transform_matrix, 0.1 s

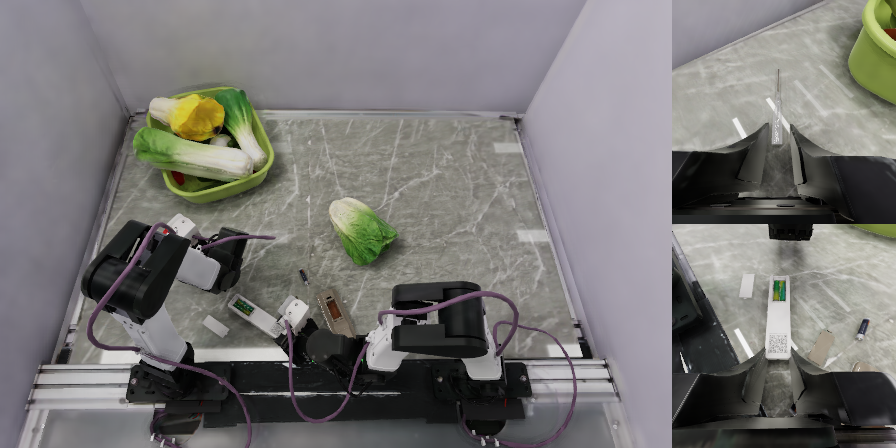R 104 107 18, 52 79 -34, 84 -55 0, 35. L 284 345 18, 52 77 -37, 83 -56 0, 34. Camera -191 19 969, 51 -3 -86, -1 -100 3
right matrix: 0.192 0.835 0.515 0.104 0.286 -0.550 0.785 0.107 0.939 -0.003 -0.344 0.018; gripper: 0.035
left matrix: 0.212 0.826 0.522 0.284 0.303 -0.564 0.768 0.345 0.929 -0.005 -0.370 0.018; gripper: 0.034

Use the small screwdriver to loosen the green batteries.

right matrix: 0.193 0.835 0.515 0.104 0.284 -0.550 0.785 0.107 0.939 -0.005 -0.343 0.018; gripper: 0.023
left matrix: 0.228 0.825 0.517 0.282 0.304 -0.565 0.767 0.345 0.925 -0.018 -0.380 0.016; gripper: 0.031
